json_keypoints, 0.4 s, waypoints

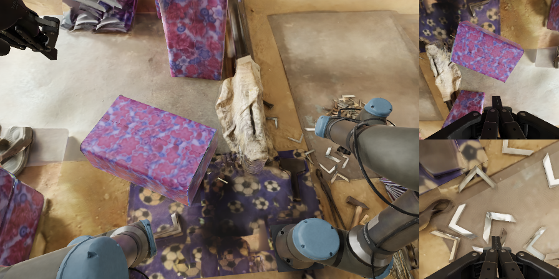R 375 -634 72, 0 0 -100, 91 -42 1, 0. L 320 250 734, 31 -4 -95, 6 100 -3, 0. Camera -84 -31 1069, 49 -3 -87, -7 -100 -1
{"right": {"points": [374.3, -633.5, 192.3, 365.8, -629.8, 72.2, 383.9, -638.3, 72.3]}, "left": {"points": [283.0, 255.4, 848.2, 320.3, 260.2, 733.8, 319.2, 240.0, 734.3]}}

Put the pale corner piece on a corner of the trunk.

{"right": {"points": [362.3, -624.1, 163.8, 353.8, -619.8, 43.7, 371.3, -629.4, 43.8]}, "left": {"points": [283.2, 255.5, 848.1, 320.5, 260.5, 733.7, 319.3, 240.1, 734.2]}}
